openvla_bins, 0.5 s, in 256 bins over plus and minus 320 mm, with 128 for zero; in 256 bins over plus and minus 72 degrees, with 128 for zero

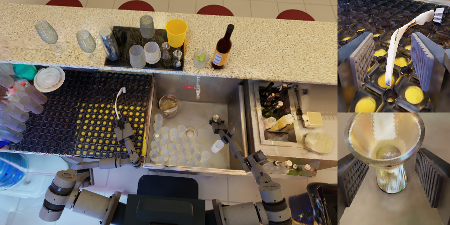R 376 56 1659, 1 -41 91, 100 5 1, 46. L -315 18 1274, -42 -68 60, 90 -40 17, 35. Camera 1602, 1 -39 -92

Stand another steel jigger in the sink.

127 128 126 128 127 128 160 128 128 128 128 128 128 113
